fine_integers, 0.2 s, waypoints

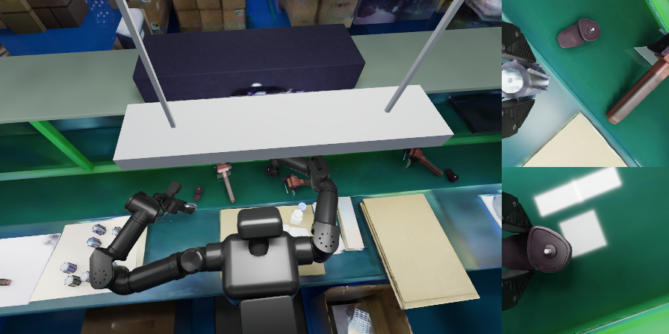R 564 -167 45, 0 0 -100, 94 -35 0, 46. L 324 332 163, 25 -34 -90, -69 -72 8, 45. Camera -192 35 1347, 53 -4 -85, -9 -100 -1
56414,-16682,4468,-25831,-17863,-26,4569,32407,33186,16292,26581,-10479,5401,4516

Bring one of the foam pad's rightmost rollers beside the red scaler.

56427,-16664,4477,-25826,-17864,-35,0,35388,27076,15653,27053,-9357,5018,0
